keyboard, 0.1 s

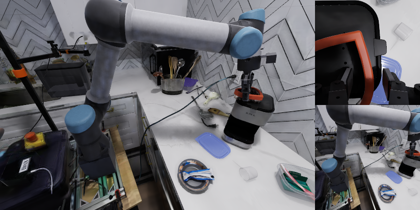R 374 285 470, 16 96 -25, -61 -10 -78, 36. Camera 574, -1 58 82, 100 2 0

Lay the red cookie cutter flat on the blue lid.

> x36
